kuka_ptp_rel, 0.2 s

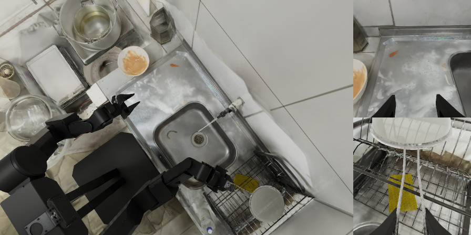R joints -40 -7 -2 -71 44 -56 72, 560 -325 341, 39 -78 -49, -89 -45 1, 26. L joints 8 -25 -18 123 13 28 -58, 439 234 329, 91 1 -41, 1 -100 0, 42. Camera 489 -26 1287, 6 8 -99, 81 -58 0

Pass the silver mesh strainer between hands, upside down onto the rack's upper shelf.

R: PTP_REL {A1 -0.02, A2 -0.05, A3 0.05, A4 0.14, A5 0.02, A6 -0.27, A7 -0.23}
R: GRIP(0.0)
L: PTP_REL {A1 0.29, A2 0.21, A3 0.06, A4 -0.52, A5 0.02, A6 0.15, A7 0.00}
L: GRIP(42.2)
